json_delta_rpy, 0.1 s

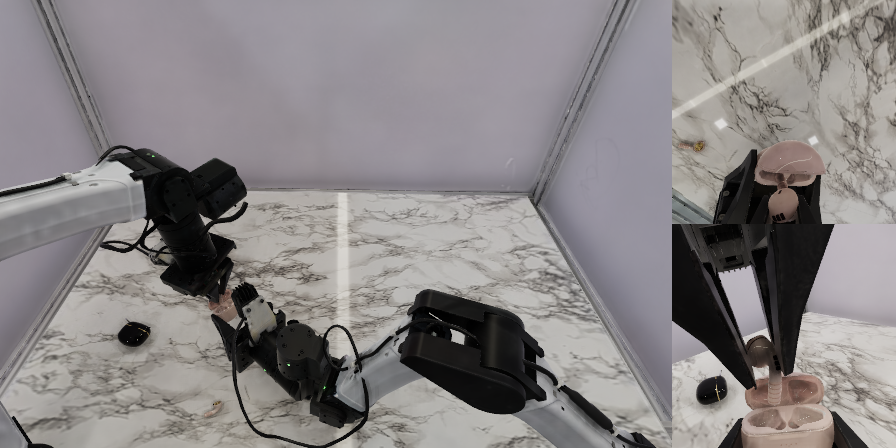R 264 170 102, 66 75 4, 75 -66 -4, 49. L 266 184 152, 9 -10 -99, 89 -44 12, 15. Camera -158 -6 673, 75 -1 -66, 0 -100 2

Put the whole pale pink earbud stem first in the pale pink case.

{"right": {"position": {"x": 0.2, "y": 0.4, "z": 0.6}, "rotation": {"roll": 0.1, "pitch": 0.0, "yaw": -0.2}, "grip": 0.40}, "left": {"position": {"x": 0.0, "y": 0.0, "z": -0.4}, "rotation": {"roll": 0.1, "pitch": 0.1, "yaw": -0.1}, "grip": 0.15}}
